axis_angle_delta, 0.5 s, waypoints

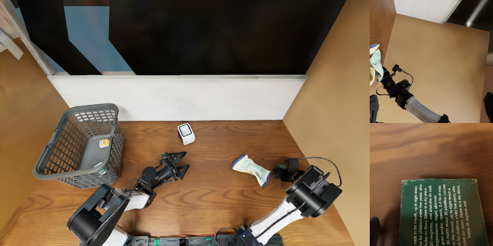R 338 -603 15, 69 -12 -71, -16 -99 0, 97. L 306 -16 220, 55 -83 6, 18 19 97, 88. Camera -40 -1 871, 67 -2 -74, -2 -100 1

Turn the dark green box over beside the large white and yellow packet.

right position: -4.3 0.7 5.6; rotation: -0.97 -0.02 0.26 0.5; gripper: 9.8
left position: 0.0 0.0 0.0; gripper: 8.8
